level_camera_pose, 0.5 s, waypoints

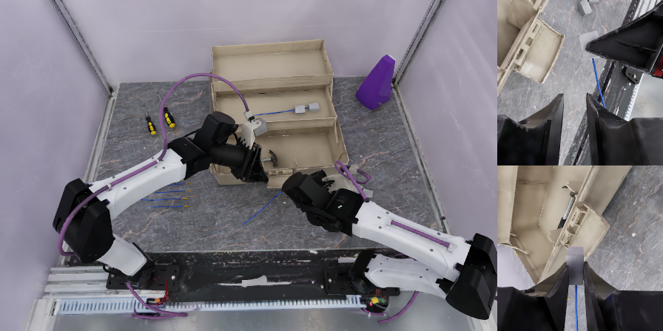R 109 776 390, 1 62 78, 44 70 -56, 16. L 22 747 402, 84 54 10, 42 -51 -75, 21. Camera 943, -2 86 50, 100 2 0
R527694348501562578544570444016 L505687351584554510542449425021

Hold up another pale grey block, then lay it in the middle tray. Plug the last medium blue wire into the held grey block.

R528689358512567573533567433000 L483700347576558529545485412021
